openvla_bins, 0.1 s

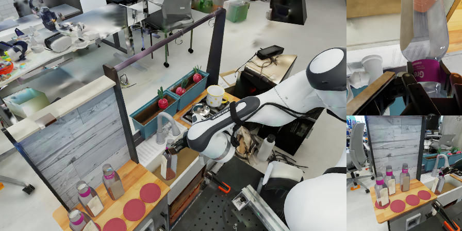R -12 149 1004, -66 40 63, -52 36 -77, 39. Camera 919, 0 -71 -71

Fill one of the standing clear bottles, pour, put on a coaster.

131 128 133 122 126 133 0
